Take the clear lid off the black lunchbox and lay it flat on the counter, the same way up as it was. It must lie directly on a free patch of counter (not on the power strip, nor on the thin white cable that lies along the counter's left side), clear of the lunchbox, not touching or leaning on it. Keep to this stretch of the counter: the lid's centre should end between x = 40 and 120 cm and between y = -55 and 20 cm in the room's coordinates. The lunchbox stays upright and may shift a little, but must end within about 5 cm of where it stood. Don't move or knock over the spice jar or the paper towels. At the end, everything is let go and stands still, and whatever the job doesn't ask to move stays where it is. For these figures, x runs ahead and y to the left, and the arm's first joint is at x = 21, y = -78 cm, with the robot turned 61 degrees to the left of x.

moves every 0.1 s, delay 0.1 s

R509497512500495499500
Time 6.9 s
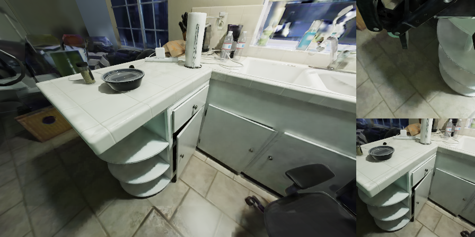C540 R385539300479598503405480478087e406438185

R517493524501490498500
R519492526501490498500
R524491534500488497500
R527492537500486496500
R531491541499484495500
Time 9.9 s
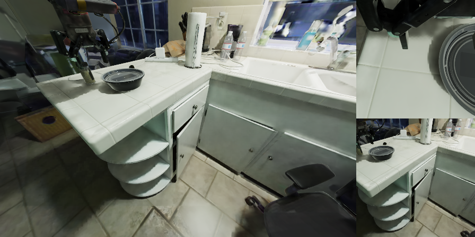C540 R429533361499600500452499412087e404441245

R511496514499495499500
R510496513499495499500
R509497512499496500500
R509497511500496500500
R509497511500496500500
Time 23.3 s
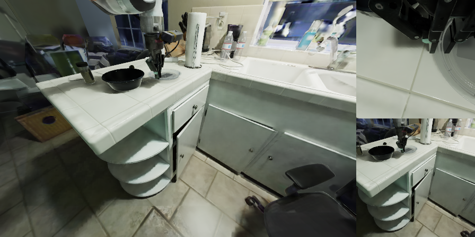C540 R481552390502600498465499406015e427484282

R497509509503497502490
R496508508503497502490
R496508508503497502490
R496508508503497502490
R497507507502497501490
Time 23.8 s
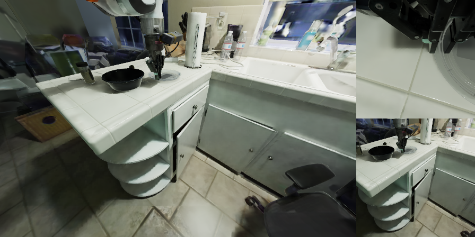C540 R480553391501600500466500406015e428484282

R499506504
R499504502
R499503500
R500502500
hold
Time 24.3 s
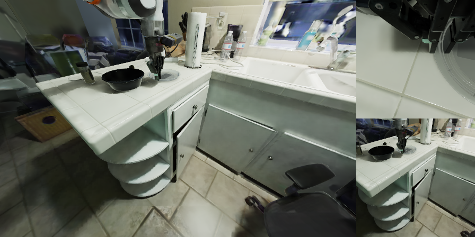C540 R480554392500600501468501405015e428485282

hold
R500501499500500500524
R500501499500500500524
R500501499500500500523
R500499500500501499514
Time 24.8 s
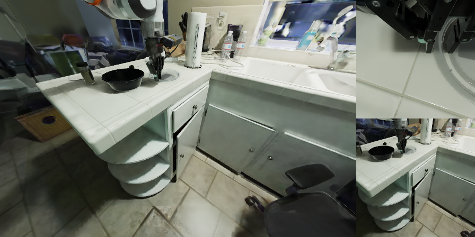C540 R480556392500600501468501405035e428485282

R501496500500501499505
R501494501
R500495500
R500495501
R499495500
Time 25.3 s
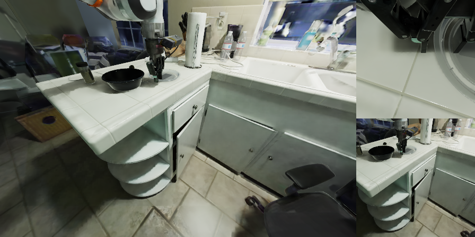C540 R480556392500600501468501405039e428485282

R499496500
R499497499
R500498499
hold
hold
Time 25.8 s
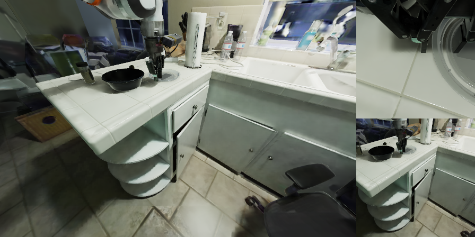C540 R480555392501600502468502405039e427485282

R500492498
R500484498
R499470497501500500500
R499459495e498483493
R496452487
